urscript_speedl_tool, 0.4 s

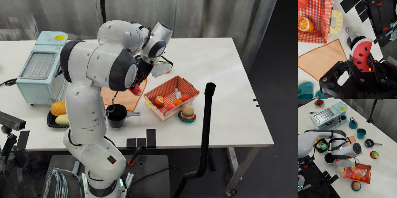R -67 931 889, -41 90 -18, -53 -39 -75, 42. Camera 1157, 0 76 65, 100 0 0

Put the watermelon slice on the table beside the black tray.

speedl(in_tool([-0.080, 0.074, 0.047, 0.00, 0.00, 0.00]), a=5)
rq_move(247)
